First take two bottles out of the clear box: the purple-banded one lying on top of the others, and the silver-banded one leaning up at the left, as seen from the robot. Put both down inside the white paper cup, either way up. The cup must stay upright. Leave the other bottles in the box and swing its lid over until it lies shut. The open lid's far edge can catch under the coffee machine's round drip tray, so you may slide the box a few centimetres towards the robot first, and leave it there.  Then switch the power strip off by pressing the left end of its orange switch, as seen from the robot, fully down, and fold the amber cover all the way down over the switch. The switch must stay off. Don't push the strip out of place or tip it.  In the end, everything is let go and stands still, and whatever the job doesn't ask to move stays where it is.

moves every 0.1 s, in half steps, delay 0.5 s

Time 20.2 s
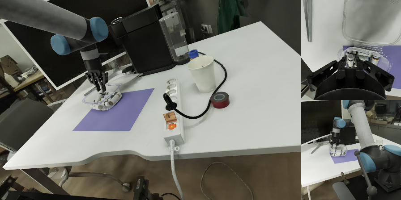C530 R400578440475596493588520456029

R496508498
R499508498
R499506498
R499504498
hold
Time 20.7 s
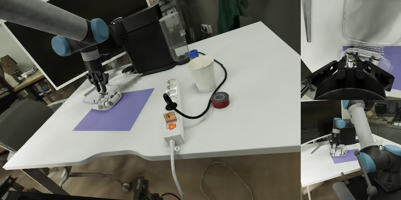C530 R400579441475596493588520456029

hold
hold
R502500499500500500471
R502500499500500500471
R502500499500500500472
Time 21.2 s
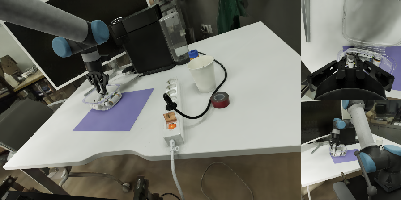C530 R400580441475596493588520456029

R500500500500500500480
R500490500500500500480
R500480500500500500480
R500460500
R501444502
R501420502
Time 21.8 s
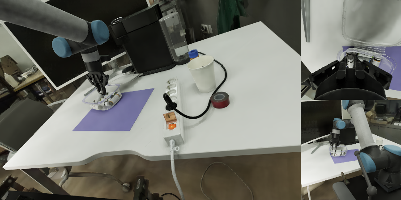C530 R400580441475596493588520456020

R501408502
R520390494510486496490
R539380487516472495490
R533416489514476496490
R514460496506490498490
R500492500
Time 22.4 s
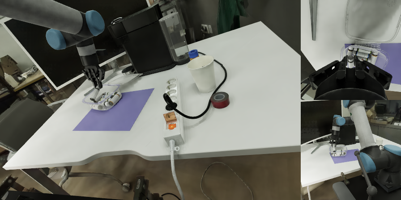C530 R399570440474596492588520456020

R501492502
R501492502
R500496500
hold
hold
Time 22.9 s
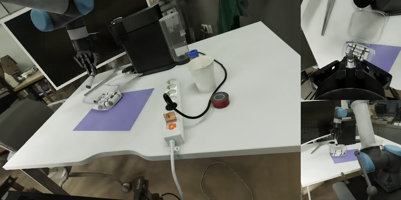C530 R404554438477597496593520468020

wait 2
R506498501
R519498500502496499490
R541496498504492500490
R562496494507488500490
R583494490508486502490
R599494485510484501490
R615492480513480501490
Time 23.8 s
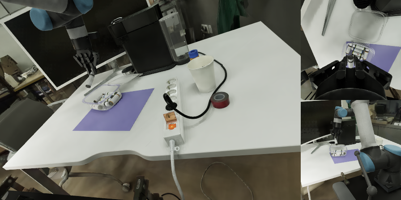C530 R405553438477597496593520469020

R628490474514478500490
R638488467516476499490
R645488460516474499490
R649488451518472498490
R652488442518472495490
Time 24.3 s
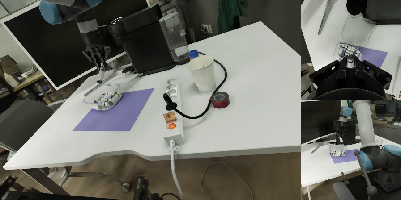C530 R422552436477597500595522480020

R653488434517472494490
R651488428517472494490
R647488422516472492490
R641488416518472491490
R630488413515474490490
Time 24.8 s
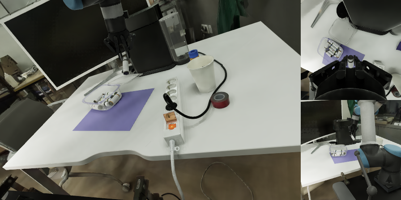C530 R454549427477597508597523503020

R620488413515474490490
R609490415512476490490
R597492418511478491490
R585492425508482490490
R570492435508484490490
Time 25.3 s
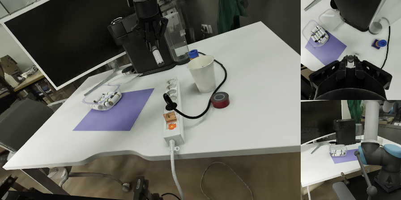C530 R488546410480597516595515527020

R556494446507488493490
R540496458504490495490
R523498473503494498490
R510498489
R502500496
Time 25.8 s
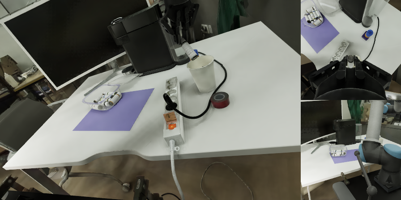C530 R511544391485596522589504545020

hold
hold
hold
R498506504510502508490
R494512509520502516490
